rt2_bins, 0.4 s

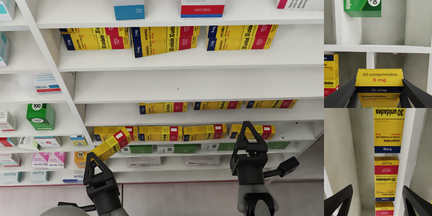R 338 -137 -92, 99 -1 -10, -10 0 -99, 67. L 291 226 -124, 94 34 -4, 4 2 100, 48. Camera 16 70 810, 40 -1 -92, -3 -100 0

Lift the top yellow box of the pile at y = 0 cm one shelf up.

0 128 128 128 128 128 128 64 128 127 147 128 128 134 133
